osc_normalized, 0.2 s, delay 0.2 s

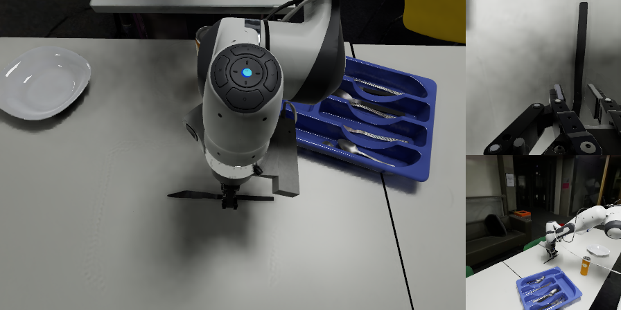R 717 95 35, -3 -5 -100, 100 -5 -3, 30. Camera 927 94 596, -45 1 -89, 0 100 1

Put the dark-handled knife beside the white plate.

[0.000, 0.001, -0.020, 0.011, 0.000, 0.001, 0.31]
